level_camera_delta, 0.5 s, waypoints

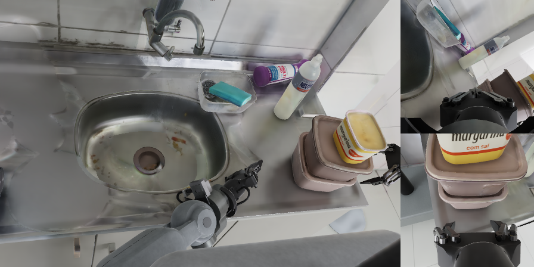R 705 785 536, -49 87 9, 6 -7 100, 80. L 391 784 512, 66 12 75, 42 -88 -22, 0. Camera 849, 22 79 57, 96 -27 0

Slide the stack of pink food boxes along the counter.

R470519501499499501501 L505502504500500500500
